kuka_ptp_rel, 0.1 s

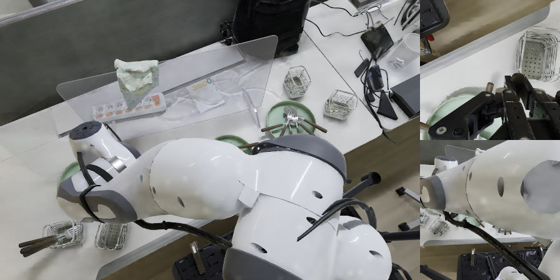R joints 15 12 23 -126 20 126 51, 355 364 205, -35 18 -92, 45 89 0, 15. Camera 138 173 1039, 34 -17 -92, -45 -89 0

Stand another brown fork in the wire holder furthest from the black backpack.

PTP_REL {A1 -0.10, A2 0.86, A3 0.15, A4 1.54, A5 2.35, A6 -0.76, A7 1.07}
GRIP(0.0)
